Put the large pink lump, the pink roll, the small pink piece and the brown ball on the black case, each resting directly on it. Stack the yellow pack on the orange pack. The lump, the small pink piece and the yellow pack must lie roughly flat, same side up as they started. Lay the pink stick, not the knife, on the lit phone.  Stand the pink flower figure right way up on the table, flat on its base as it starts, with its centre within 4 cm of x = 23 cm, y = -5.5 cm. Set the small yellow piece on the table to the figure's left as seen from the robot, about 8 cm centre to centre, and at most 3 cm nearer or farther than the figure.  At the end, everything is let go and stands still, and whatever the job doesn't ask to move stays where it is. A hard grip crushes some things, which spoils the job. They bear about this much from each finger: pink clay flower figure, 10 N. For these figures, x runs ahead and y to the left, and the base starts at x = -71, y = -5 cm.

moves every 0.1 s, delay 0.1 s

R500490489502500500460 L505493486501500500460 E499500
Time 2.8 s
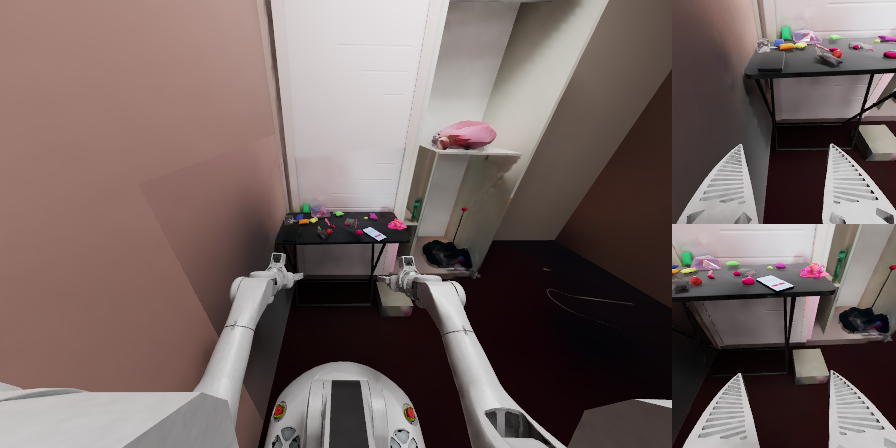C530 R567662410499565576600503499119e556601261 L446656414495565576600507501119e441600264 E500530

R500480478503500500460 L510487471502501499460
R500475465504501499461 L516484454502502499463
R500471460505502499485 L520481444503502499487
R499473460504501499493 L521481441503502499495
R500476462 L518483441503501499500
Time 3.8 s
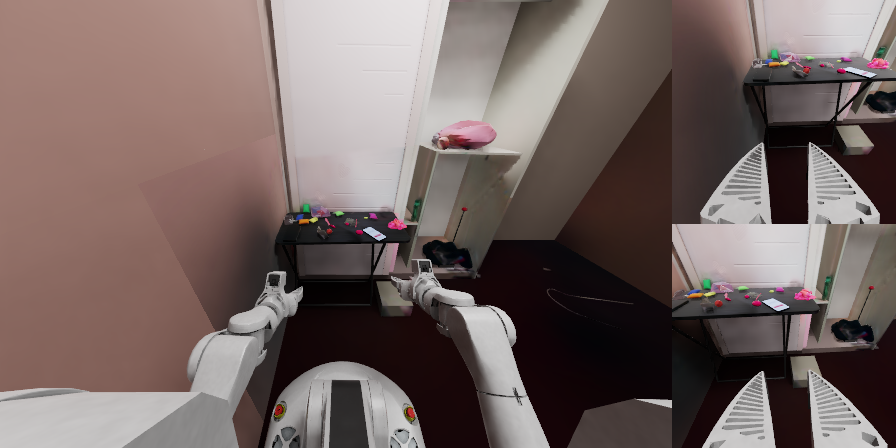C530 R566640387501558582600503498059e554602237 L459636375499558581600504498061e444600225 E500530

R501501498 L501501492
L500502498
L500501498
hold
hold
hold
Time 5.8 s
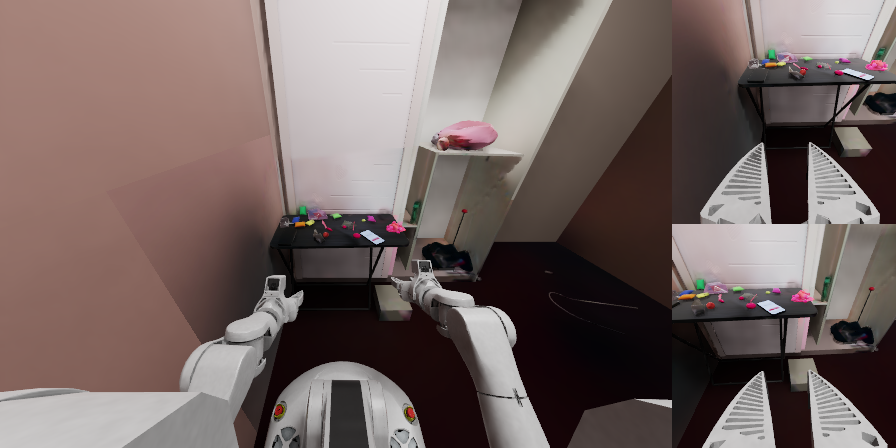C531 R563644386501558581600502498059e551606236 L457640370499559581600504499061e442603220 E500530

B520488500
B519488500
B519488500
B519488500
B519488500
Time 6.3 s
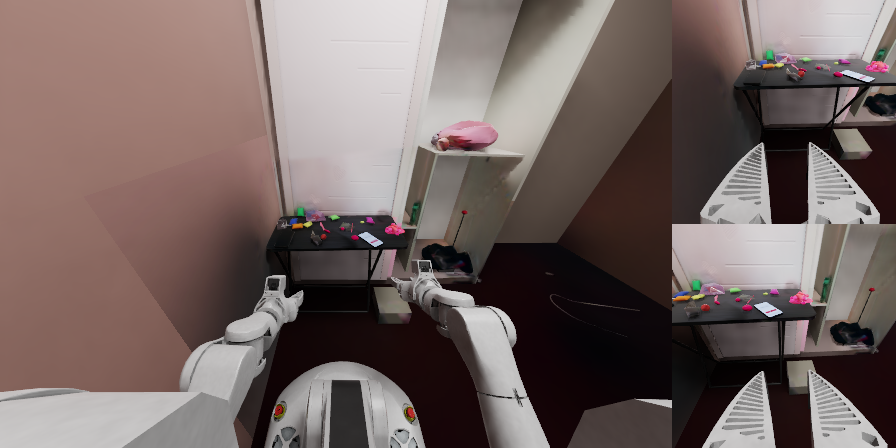C530 R561642387501558581600502498059e549604237 L455638372499559581600504499061e440601222 E500530

B519488500
B519489500
B519489500
B520489500
B520488500
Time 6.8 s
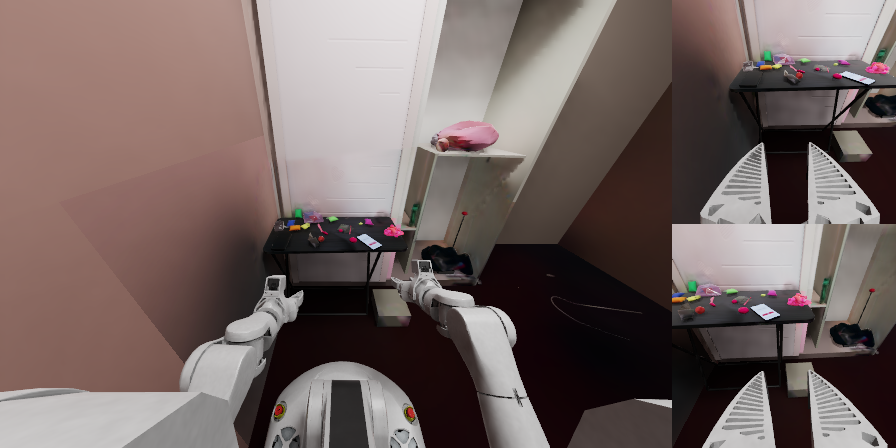C531 R559641387500558581600502499059e549603236 L453637370498559581600504500061e440600220 E500530

B520488500
B519488500
B519488500
B519488500
B519488500
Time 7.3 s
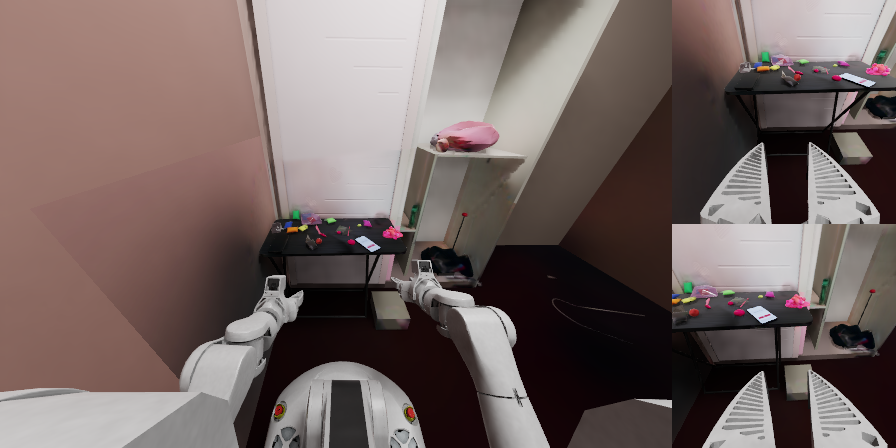C530 R562644386501558581600502498059e550606236 L456640371499559581600504499061e441603221 E500530

B519488500
B519488500
B519488500
B520488500
B520488500
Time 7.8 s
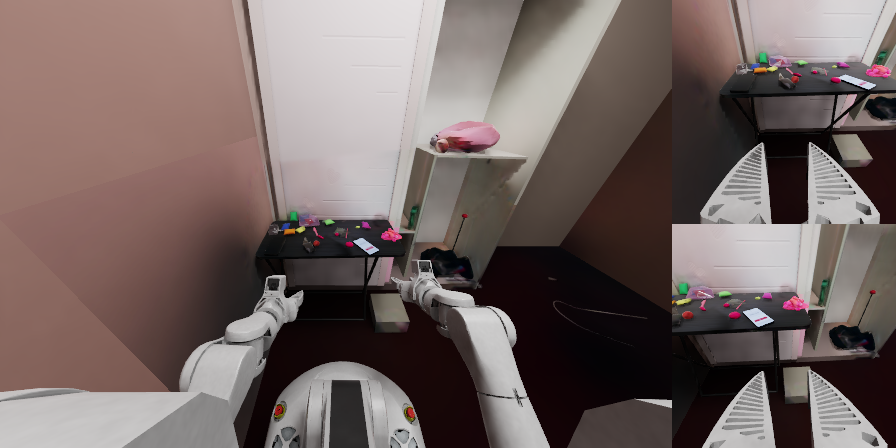C530 R566644387500558581600502498059e555606237 L460640371498559581600504499061e446603221 E500530

B520488500
B519488500
B519488500
B519488500
B519488500
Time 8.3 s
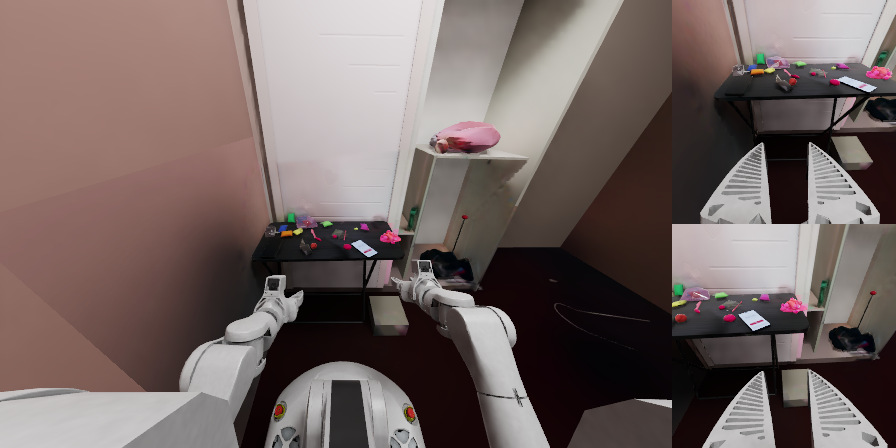C530 R567640386501558581600502498059e555602236 L460636370499559581600504499061e446599220 E500530

B519488500
B519488500
B519488500
B519488500
B520489500
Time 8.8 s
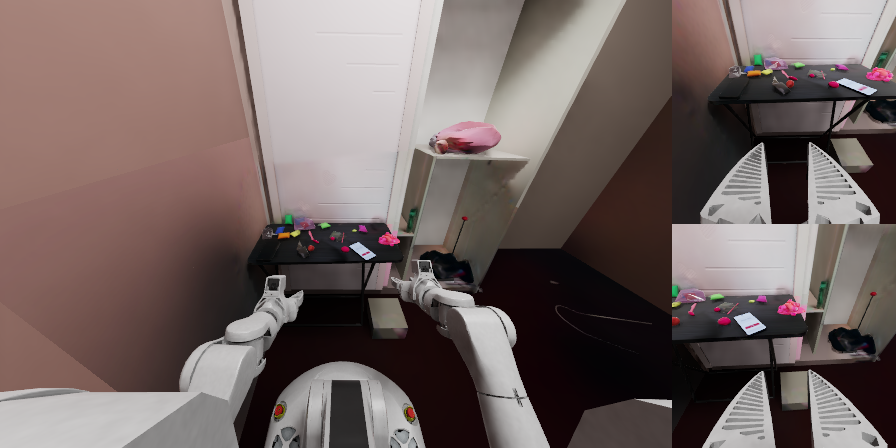C530 R562642387501558581600502498059e551604237 L456638371499559581600504499061e442601221 E500530

B520489500
B520489500
B519488500
B519488500
B519488500
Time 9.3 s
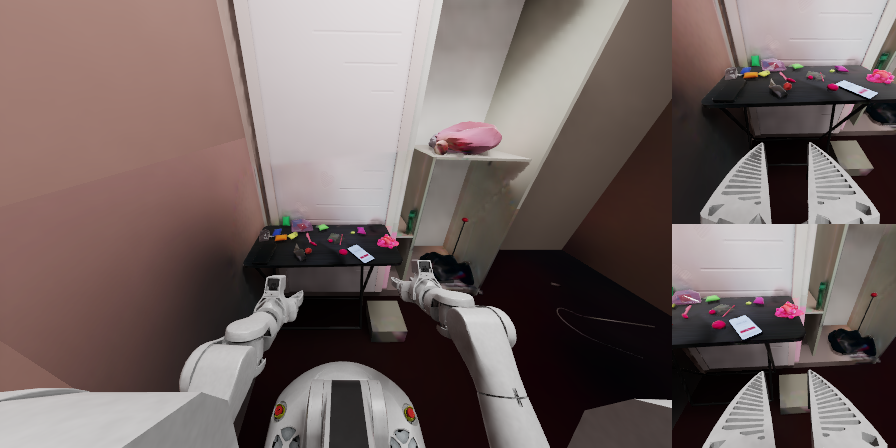C530 R563645392499558581600502500059e555607242 L457641374497559581600504501061e446604224 E500530

B519488500
B519488500
B519488500
B519488500
B519488500
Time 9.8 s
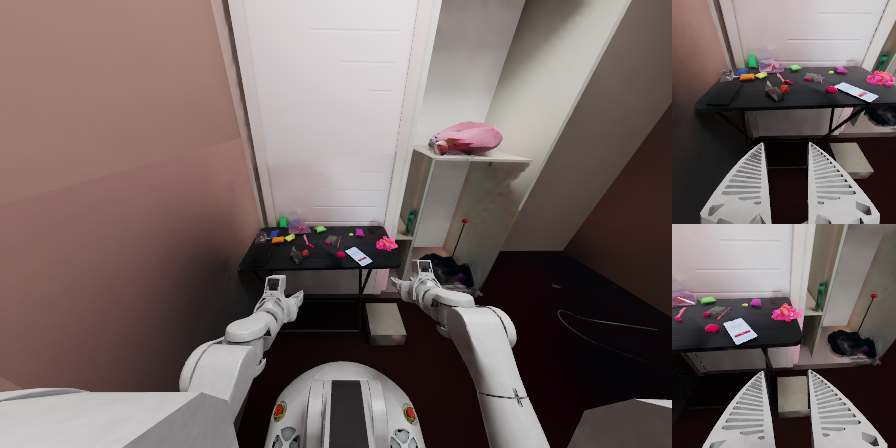C531 R565646385500558581600502498059e554608235 L459642369498559581600504499061e445605219 E500530

B520488500
B520488500
B520488500
B519488500
B519488500
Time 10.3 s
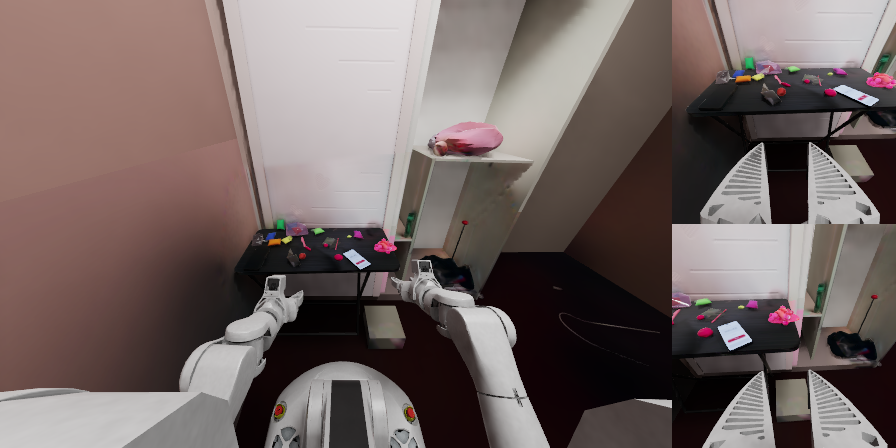C530 R568640385501558581600502497059e556601235 L461636369499559581600504499061e446598219 E500530

B519488500
B519488500
B519488500
B519488500
B519488500
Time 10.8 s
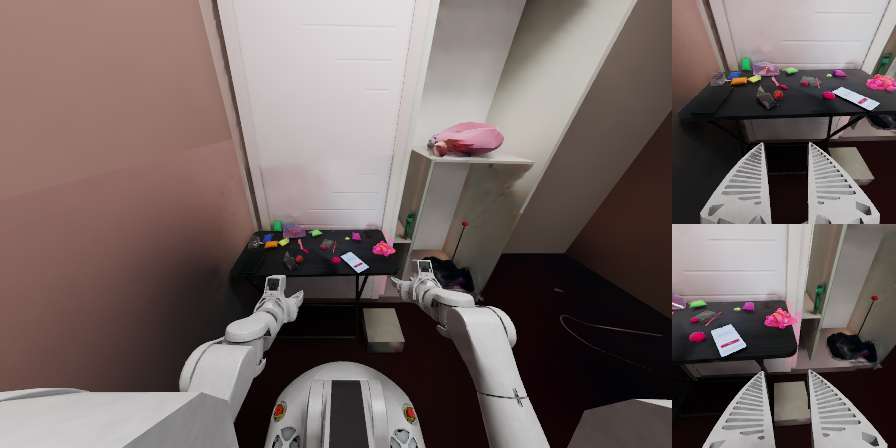C530 R560645385500558581600502499059e550607234 L454641368498559581600504500061e441604218 E500530

B520488500
B520489500
B520489500
B520488500
B519488500
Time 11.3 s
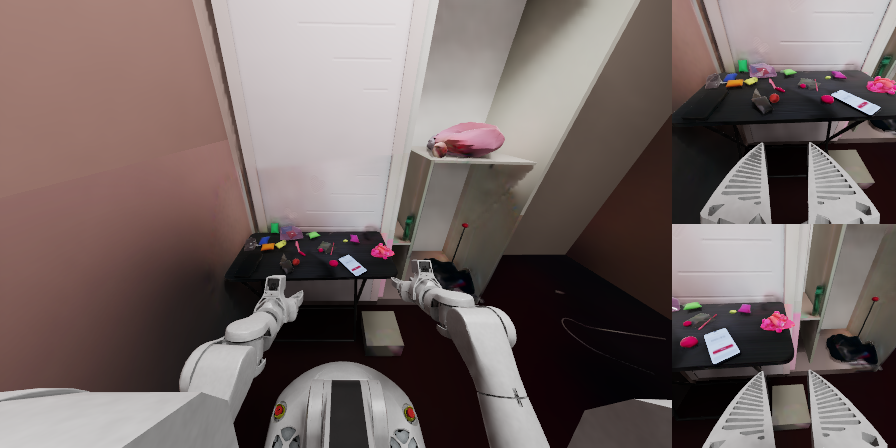C529 R560643389500558581600502498059e550604239 L454639373498559581600504500061e441602223 E500530

B519488500
B519488500
B519488500
B519488500
B519488500
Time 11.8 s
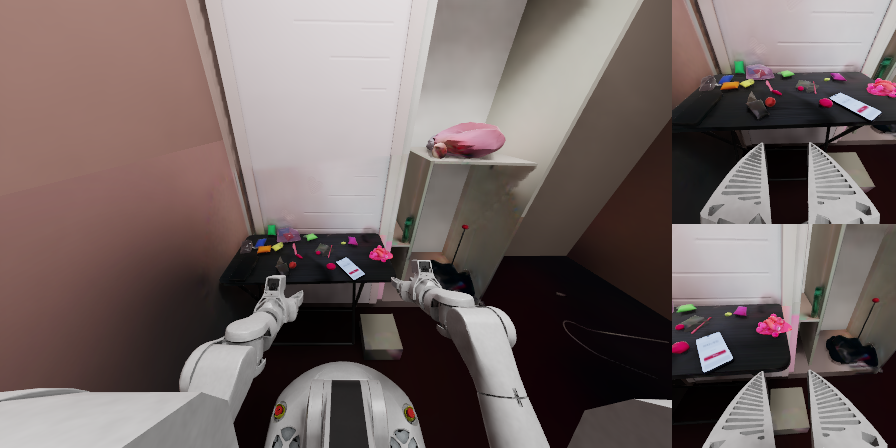C530 R564645384500558581600502498059e553607233 L458641367498559581600504500061e444604217 E500530

B519488500
B519488500
B519488500
B520488500
B520488500
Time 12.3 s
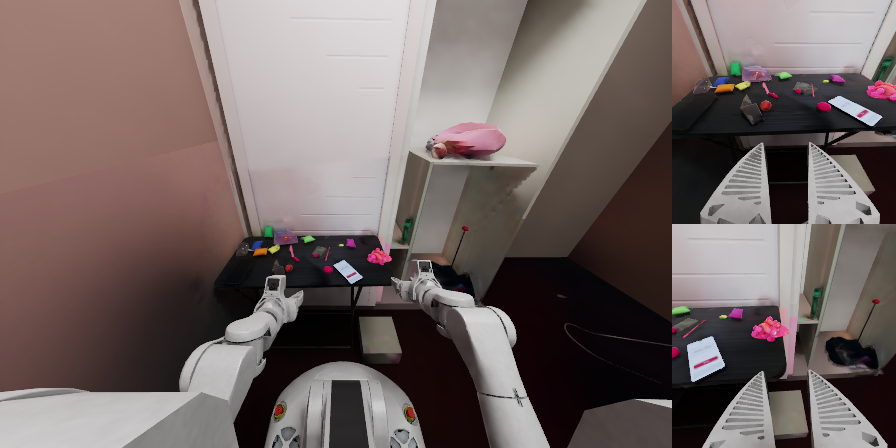C530 R561643386500558581600502498059e550604236 L455639370498559581600504499061e441601220 E500530

B520488500
B519488500
B519489500
B519489500
B519489500
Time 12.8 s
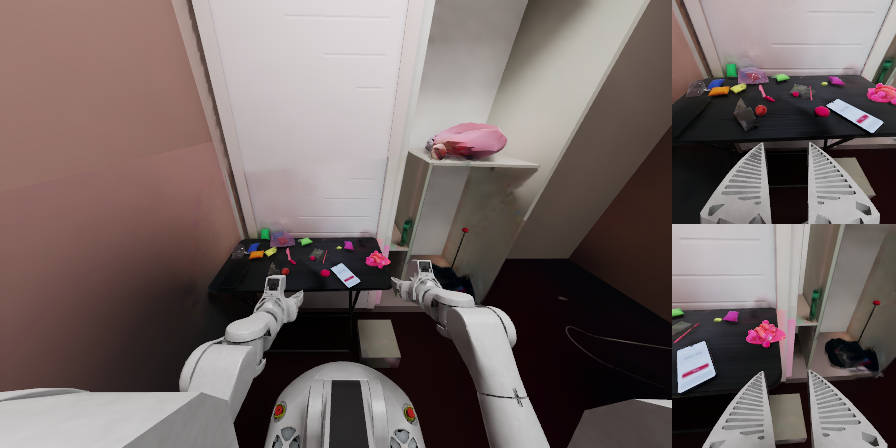C530 R563643386500558581600502498059e552604236 L456639370498559581600504499061e443601219 E500530

B519488500
B519488500
B519488500
B520488500
B520488500
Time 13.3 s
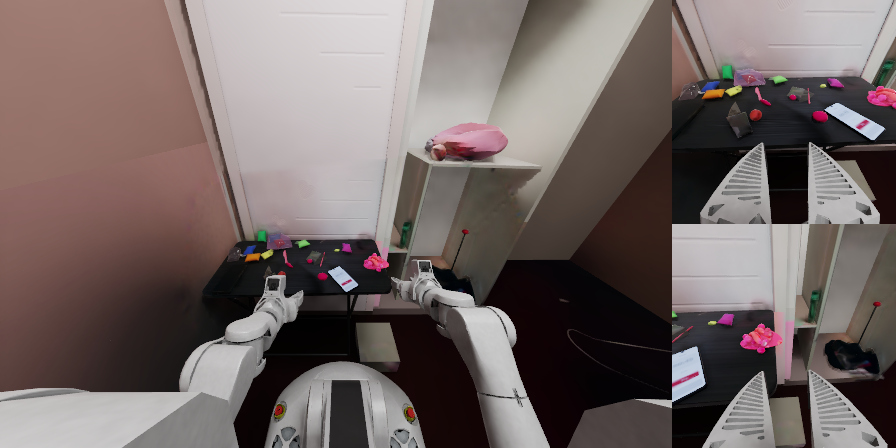C530 R565642387500558581600502498059e554603237 L458638371498559581600504499061e444600220 E500530

B520488500
B519488500
B519488500
B519488500
B519488500
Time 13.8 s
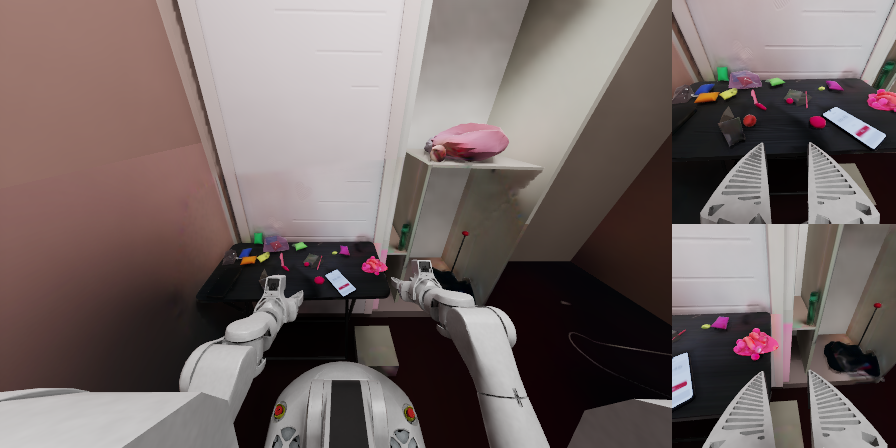C530 R563643387500558581600502498059e552604236 L457639370498559581600504500061e443601220 E500530

B519488500
B519488500
B519488500
B520488500
B520488500
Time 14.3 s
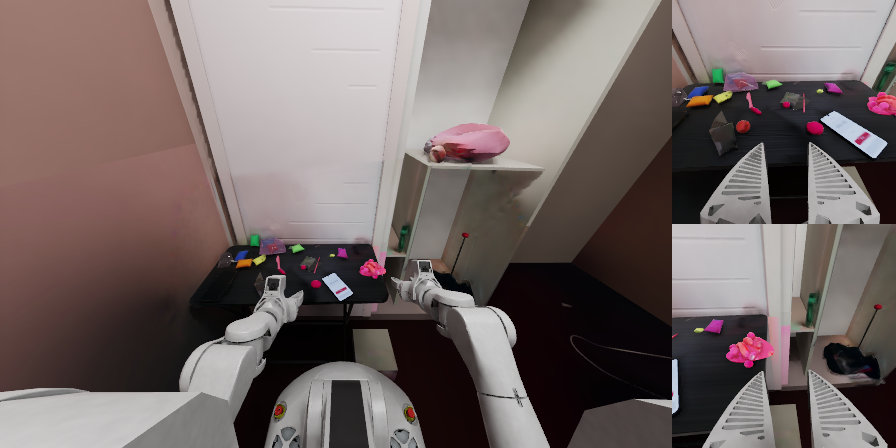C530 R563641388501558581600502498059e552603238 L457637372499559581600504499061e443600222 E500530

B520488500
B519488500
B519488500
B519489500
B519489501
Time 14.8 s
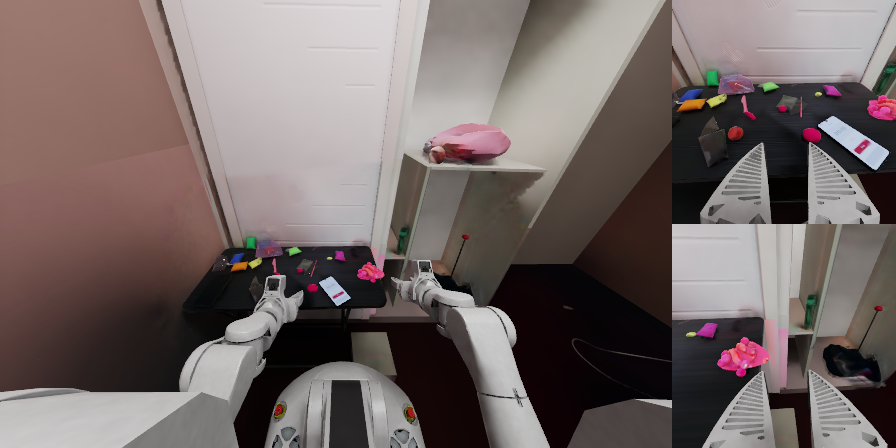C530 R563644387500558581600502498059e552606236 L457640370498559581600504500061e443603220 E500530

B519489500
B519488500
B519488500
B520488500
B520488500
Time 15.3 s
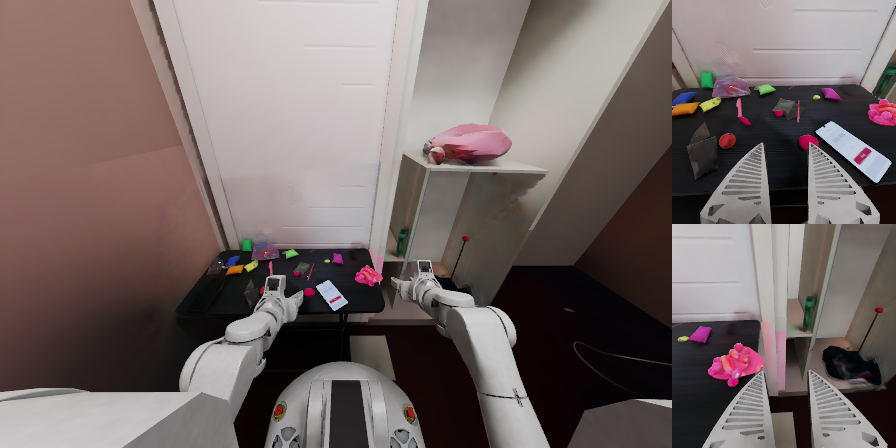C530 R563642389500558581600502498059e552604238 L457638372498559581600504499061e443601222 E500530

B520488500
B520488500
B515490500
B510493500
B506495500
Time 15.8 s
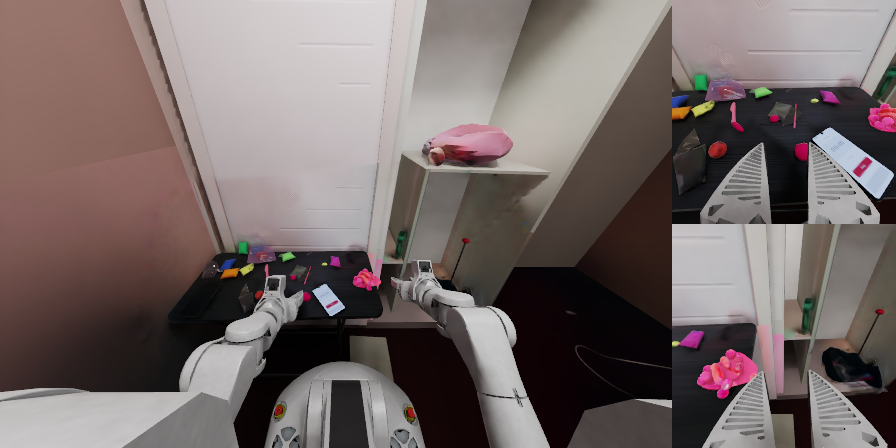C530 R563641388500558581600502498059e552602238 L457637372498559581600504499061e443599222 E500530

B504497500
hold
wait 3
L505506503499507500500
L511512506498514500500
L511513508497517501500
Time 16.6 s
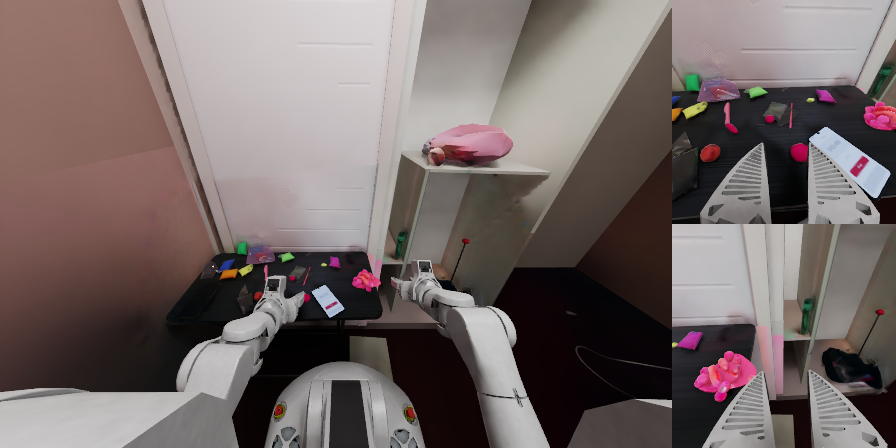C530 R563641388500558581600502498059e552602238 L459638372504560580600503493061e439599223 E500530

L511511508497518501500
L510511508498516501500
L510513508499514502500
L506507507500508501500
L501500504
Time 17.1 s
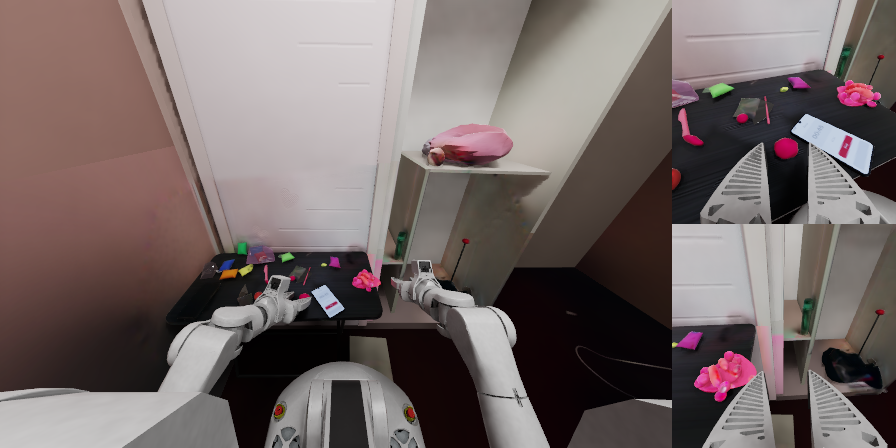C530 R563641388500558581600502498059e552602238 L465645376524563574594504467061e424597231 E500530

L501498502
L501498502
L501498502
L501498502
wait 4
L500501501
L500503502
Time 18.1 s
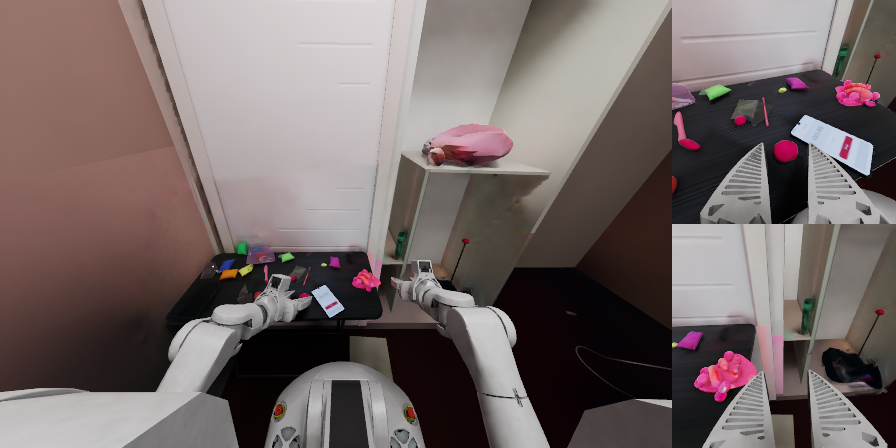C530 R563641388500558581600502498059e552602238 L466645377525563574594504465061e422597233 E500530

L501504503
L502504503
L503504503
L502504503
L501503503
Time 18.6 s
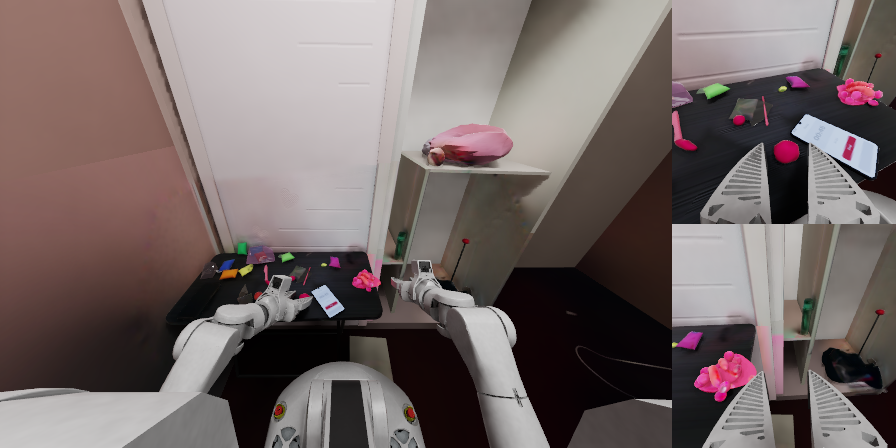C530 R563641388500558581600502498059e552602238 L466647378525563573594503465061e423597234 E500530

L501503503
L502504504
L502505504
L501504504
L500504503
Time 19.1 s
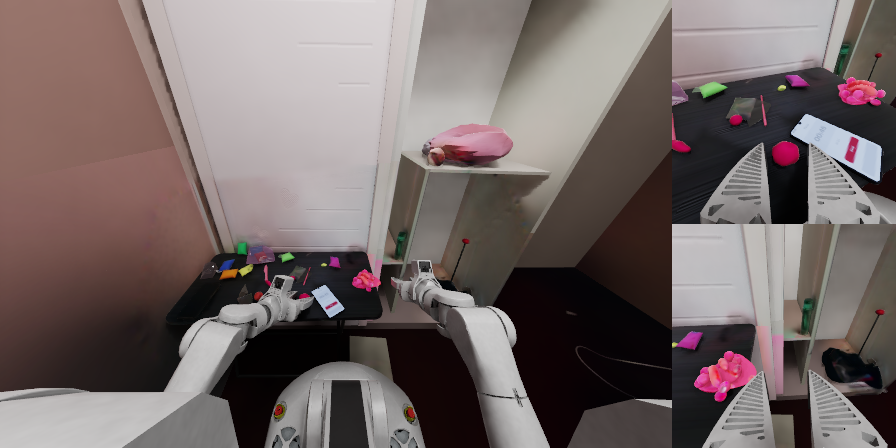C530 R563641388500558581600502498059e552602238 L467649380525563573594503465061e423598235 E500530

L500504504
L500504503
L500503502
L500503501
L500502500
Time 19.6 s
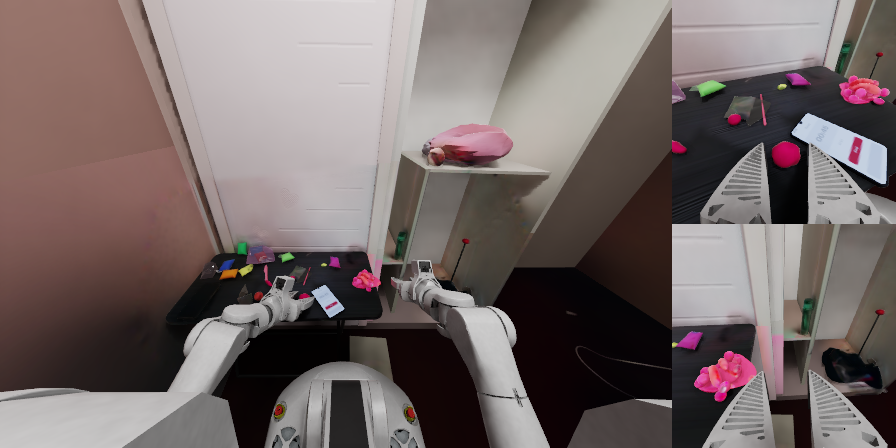C530 R563641388500558581600502498059e552602238 L467651381525563573594503465061e423598236 E500530

L500502500
L499503500
L499504500
L499504500
L499504499
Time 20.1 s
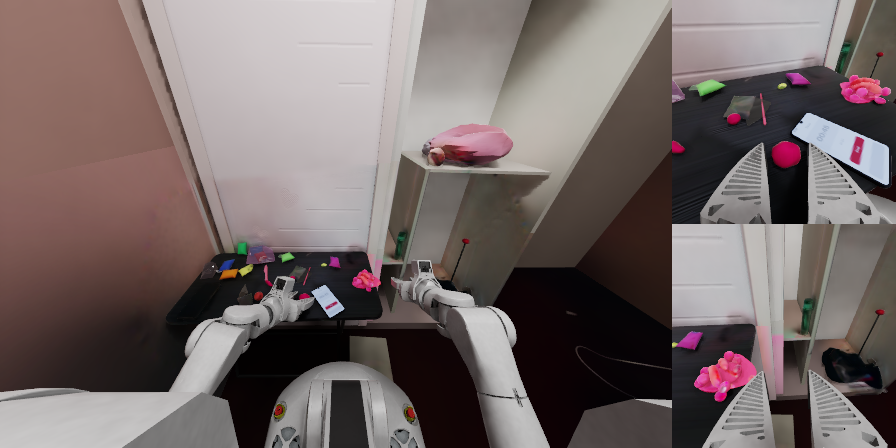C530 R563641388500558581600502498059e552602238 L467652381525563574594503465061e423598236 E500530

L500500500
hold
hold
hold
hold
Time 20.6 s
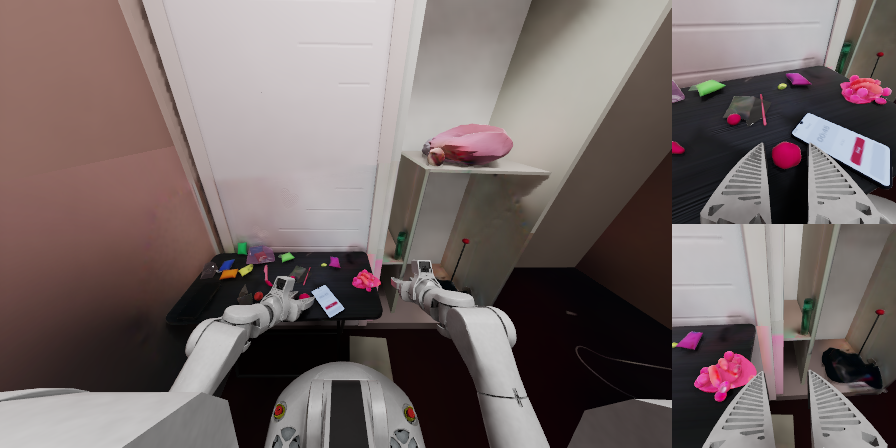C530 R563641388500558581600502498059e552602238 L467652382525563574594503465061e424598237 E500530

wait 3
L500500499
L499500497
L499500497500500500460
L499500498500500500460
L499500499500500500460
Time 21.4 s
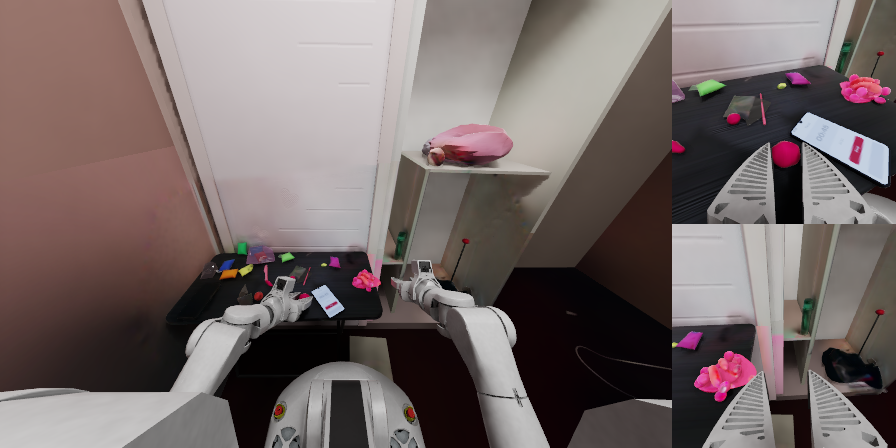C530 R563641388500558581600502498059e552602238 L467652381525563574594504465040e424598236 E500530

L499500499500500500464
L499500499500500500464
L499500499500500500464
L498488499
L497475500
L498469501
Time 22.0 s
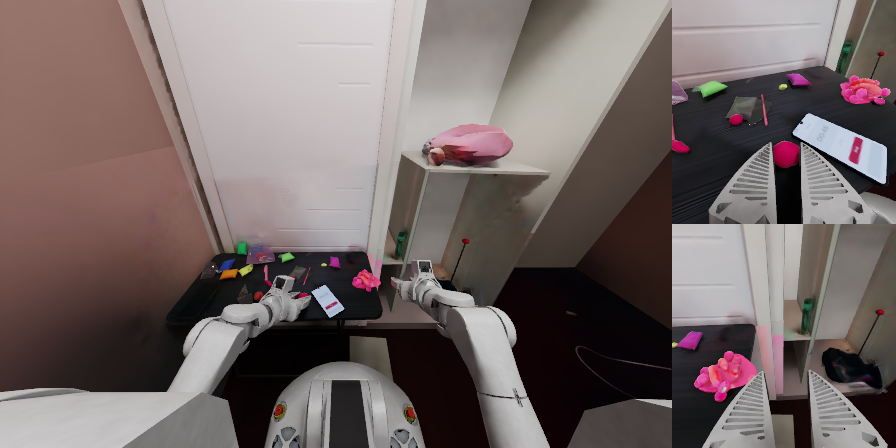C530 R563641388500558581600502498059e552602238 L466649381524563573594504466037e423598236 E500530

L499468502
L501480501
L502492501
L502498501
L502498501
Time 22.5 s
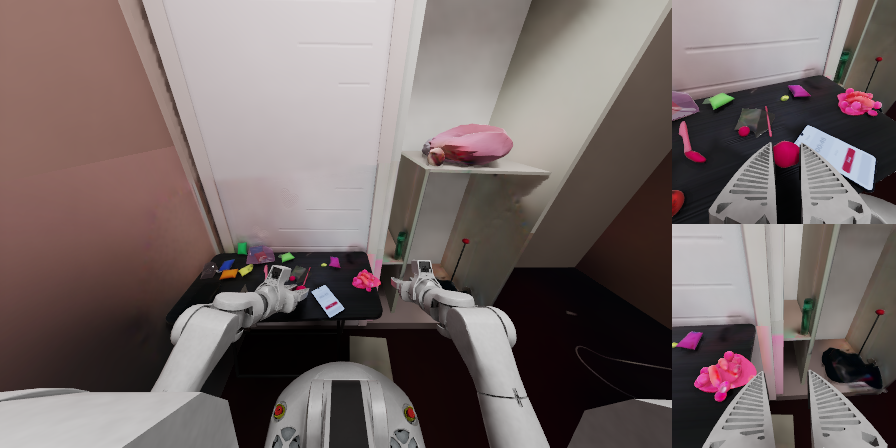C530 R563641388500558581600502498059e552602238 L466640381524563574594504466037e422598238 E500530

L502498501
L502498501
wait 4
L483500497500497500490
L466500494500493500490
L453502489500488500490
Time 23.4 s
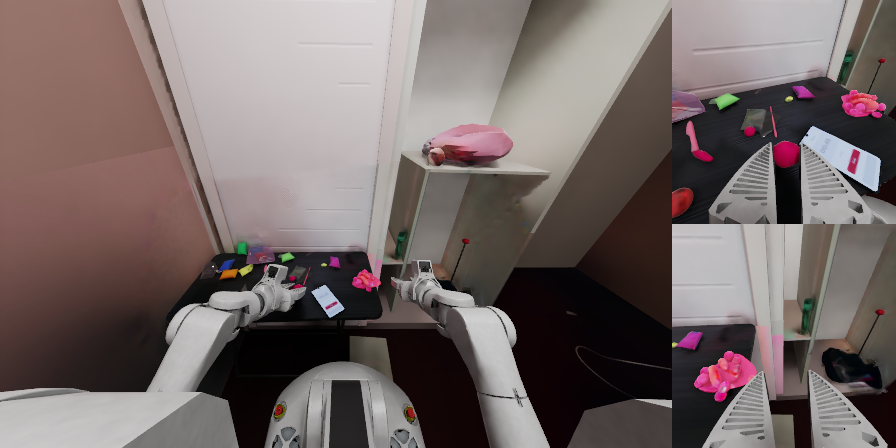C530 R563641388500558581600502498059e552602238 L460639381522563574595504468037e423598237 E500530

L445502487500484500490
L444503486500481500490
L445503487500480500490
L447503487500480499490
L448502488499480499490
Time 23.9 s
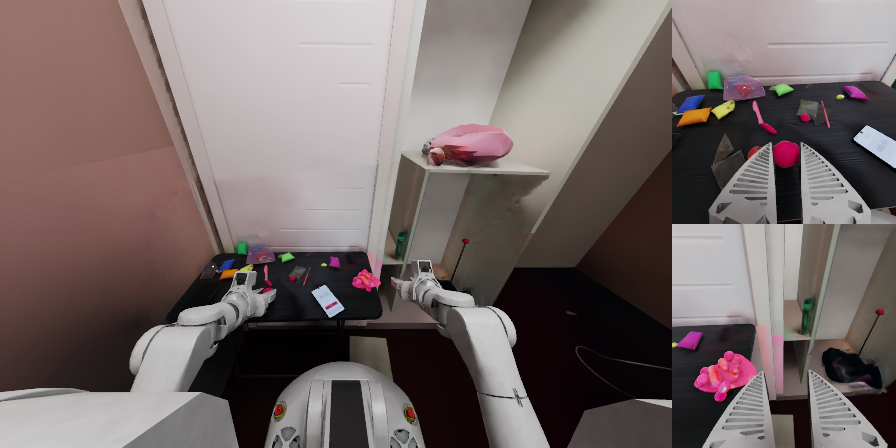C530 R563641388500558581600502498059e552602238 L432639375499562578600504498037e431598227 E500530

L448502488499479500490
L448500490500479500490
L447500490501480500490
L445500490500480500490
L443500490500480500490
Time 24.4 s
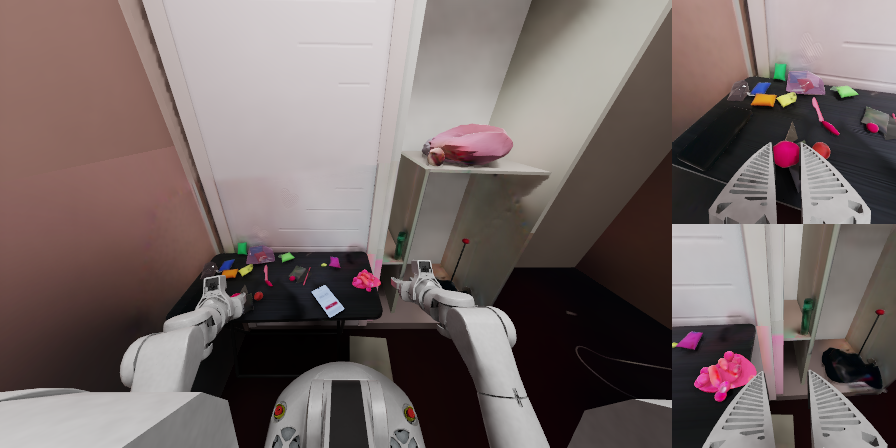C530 R563641388500558581600502498059e552602238 L404640368471563572594504534037e444601226 E500530

L442499491500482499490
L447500492501487500490e495502513
L453499493501491500490e486501508
L458502493500495501490
L465505496
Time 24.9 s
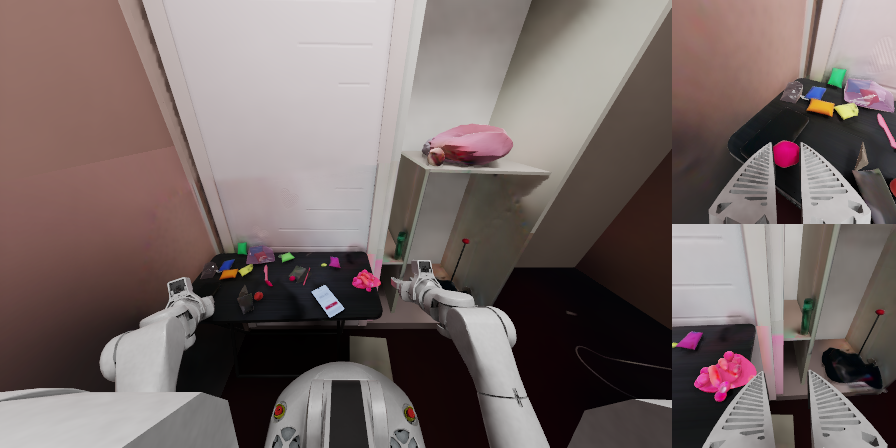C530 R563641388500558581600502498059e552602238 L376641362455563563583504556037e446602232 E500530

L479511499
L489515500
L497515500
L498513498e493498492
L500508498e492498493
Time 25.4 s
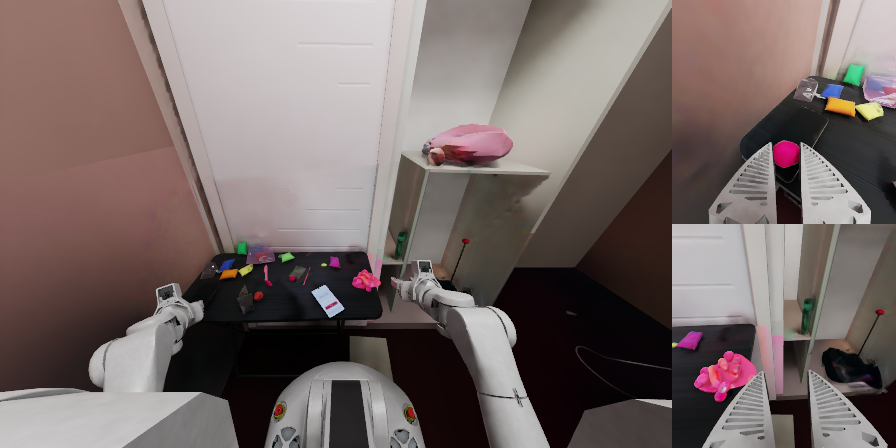C530 R563641388500558581600502498059e552602238 L369646362454562563583503556037e441602232 E500530

L499506497
L500503498500500500519
L500502499500500500519
L500501499500500500518
L499501498
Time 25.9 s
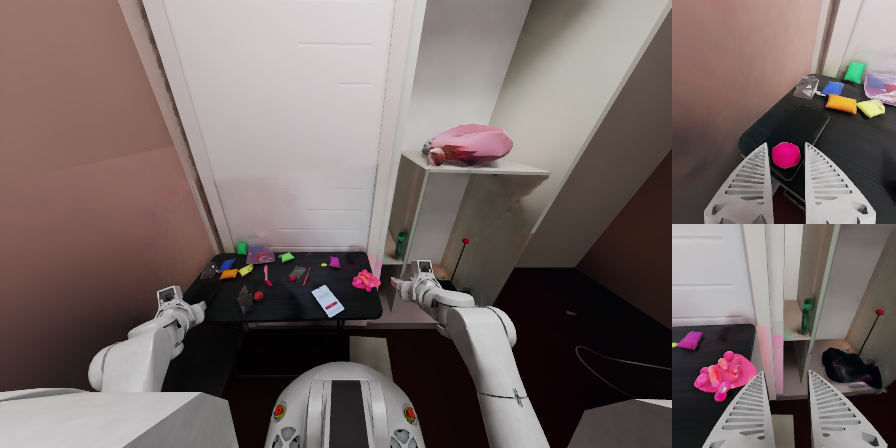C530 R563641388500558581600502498059e552602238 L368648362454563563583503556052e440602230 E500530

hold
hold
hold
hold
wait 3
L504484498500502500512
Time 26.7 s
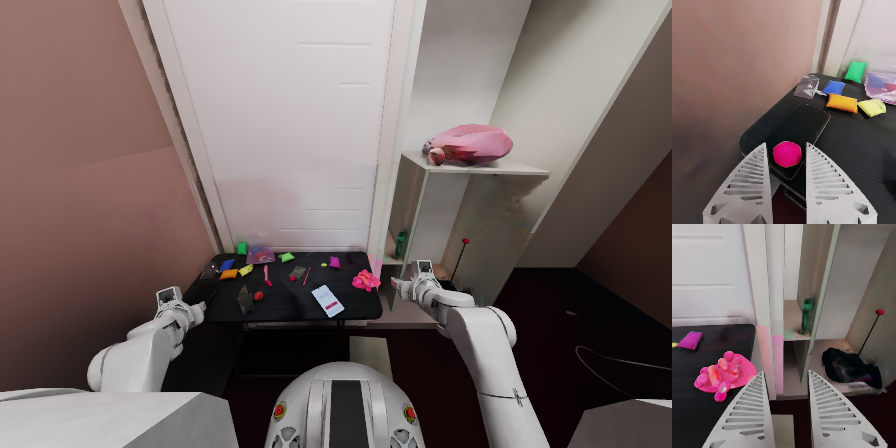C530 R563641388500558581600502498059e552602238 L368648361454563563583503556054e439601230 E500530

L508469497500503500512
L514471515500510501507
L520480533500517500500
L518489540500520501500
L514495539500520501500
